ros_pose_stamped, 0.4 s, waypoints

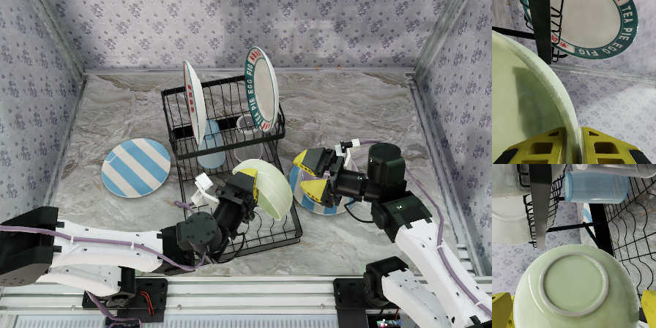R 214 -116 230, 40 87 -29, -11 -27 -96, 89. L 183 -6 279, 87 -48 5, 4 17 99, 6. Camera -186 3 947, 51 1 -86, 0 -100 -1
right_pose: {position: {x: 0.2136, y: -0.1164, z: 0.2297}, orientation: {x: -0.784, y: 0.167, z: -0.132, w: 0.583}}
right_gripper: {position: 0.0885}
left_pose: {position: {x: 0.1827, y: -0.0060, z: 0.2789}, orientation: {x: 0.563, y: 0.398, z: 0.317, w: 0.651}}
left_gripper: {position: 0.0064}

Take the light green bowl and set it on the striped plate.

right_pose: {position: {x: 0.2237, y: -0.0788, z: 0.2222}, orientation: {x: -0.789, y: 0.164, z: -0.144, w: 0.574}}
right_gripper: {position: 0.0890}
left_gripper: {position: 0.0000}
